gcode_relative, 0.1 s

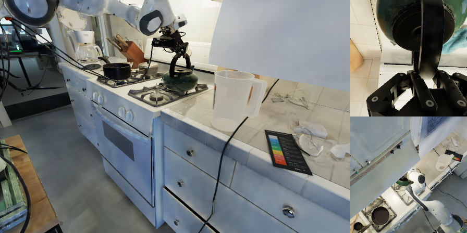R 906 -91 206, 63 7 -77, -11 99 0, 27. Camera 143 -756 354, 65 60 -47, 69 -73 2

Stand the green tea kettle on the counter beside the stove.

G91 G1 X-0.6 Y-0.1 Z3.0 A0.0 B0.0 C0.0 S0.0
